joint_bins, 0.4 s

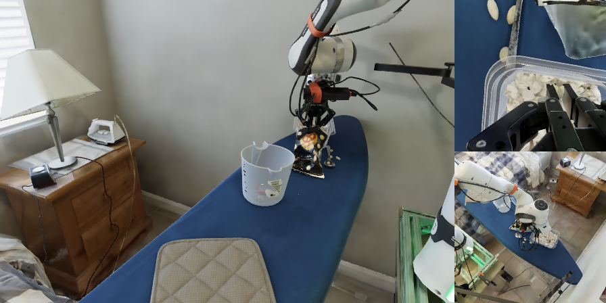R joints -15 17 -31 -126 13 141 12, 378 -401 40, 0 0 -100, 93 38 0, 13. Camera 202 590 432, 41 -80 -43, -89 -45 -1

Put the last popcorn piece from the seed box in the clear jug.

134 102 122 131 105 104 145 1
